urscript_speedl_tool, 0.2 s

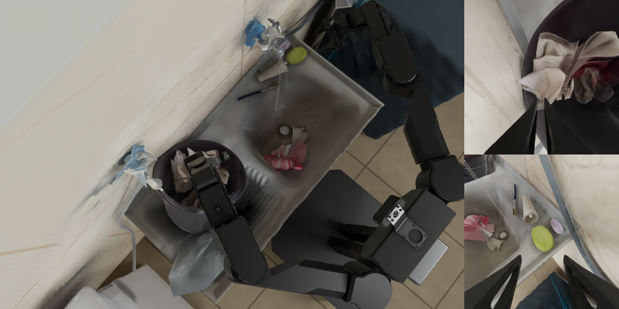R 328 1295 672, -71 69 -14, -20 0 98, 68. L -133 1198 172, -26 92 28, 40 37 -84, 10. Camera 1615, -1 99 17, 100 1 0

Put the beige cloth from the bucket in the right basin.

speedl(in_tool([0.000, 0.000, 0.000, 0.00, 0.00, 0.00]), a=5) # right
rq_move(77) # right
speedl(in_tool([0.098, -0.024, -0.215, 0.51, 0.20, 0.39]), a=5) # left
rq_move(255) # left
